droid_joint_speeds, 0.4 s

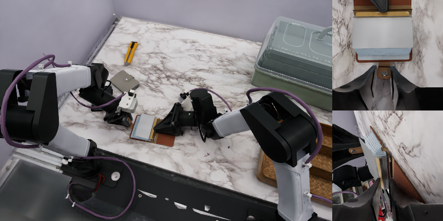R joints 49 126 59 34 -41 68, 207 139 17, -8 91 -40, 0 -40 -91, 12. L joints 11 80 38 -56 48 101, 189 244 39, 5 -74 -67, -100 -7 1, 20. Camera -119 0 714, 49 16 -85, 30 -95 -1

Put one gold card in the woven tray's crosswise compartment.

[0.01, 0.02, 0.03, 0.00, 0.01, 0.01, 0.85, 0.00, 0.00, 0.00, 0.00, 0.00, 0.00, 0.86]
